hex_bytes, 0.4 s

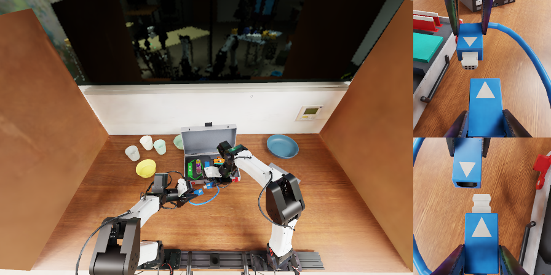R 18 740 370, -50 85 -17, -31 1 95, 24. L -72 762 329, 89 40 24, 27 -4 -96, 24. Camera 878, -2 74 68, 100 2 0

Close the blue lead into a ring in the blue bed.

8008007FA800800800FFF801803800801803806FFF
